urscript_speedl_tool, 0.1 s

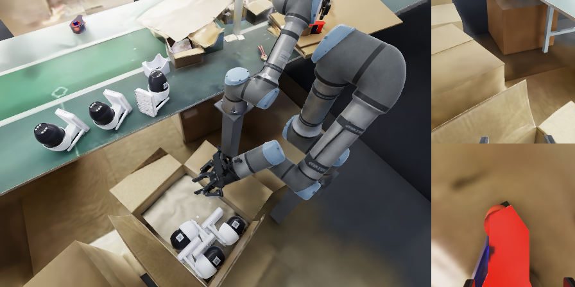R 665 808 1470, 0 100 -1, -1 -1 -100, 67. L -68 785 309, -84 52 -17, -20 0 98, 44. Camera 995, 0 85 53, 100 0 0

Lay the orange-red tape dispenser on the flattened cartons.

speedl(in_tool([-0.009, 0.005, -0.026, 0.00, 0.00, 0.00]), a=5) # right
rq_move(58) # right
speedl(in_tool([0.000, 0.000, 0.000, 0.00, 0.00, 0.00]), a=5) # left
rq_move(128) # left
